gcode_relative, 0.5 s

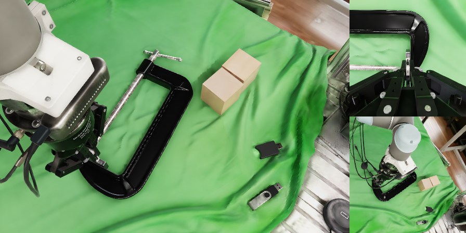R 600 -125 66, 2 2 -100, 26 -97 -2, 8. Camera 828 -164 563, -30 34 -89, 75 66 0

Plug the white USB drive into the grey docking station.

G91 G1 X0.6 Y-0.3 Z2.2 A-0.1 B-0.3 C0.0 S0.0
